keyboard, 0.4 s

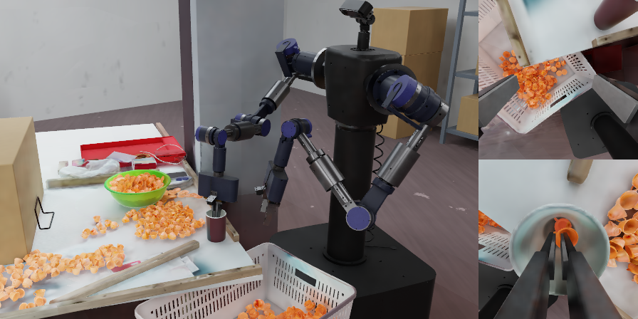R -85 834 1638, -6 99 -13, -87 2 50, 6. L 87 748 1506, -24 97 -1, -8 -1 100, 90. Camera 913, 0 34 94, 100 0 0

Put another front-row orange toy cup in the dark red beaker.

R> z12
